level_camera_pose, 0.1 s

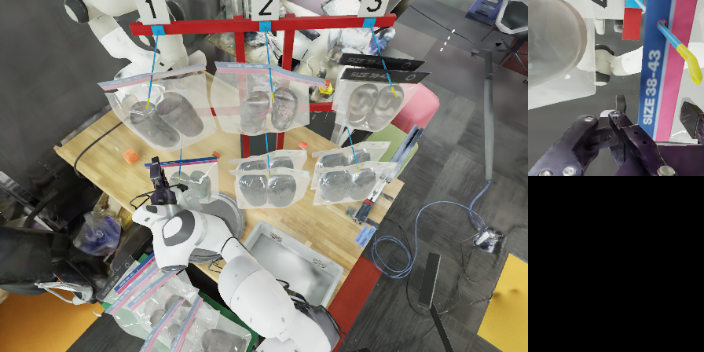R -328 908 568, -27 2 96, 4 100 -1, 53. Camera 1439, 1 86 50, 100 -1 0
R418727392473502596504600499053

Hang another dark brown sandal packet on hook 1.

R418727389473502596504600499053
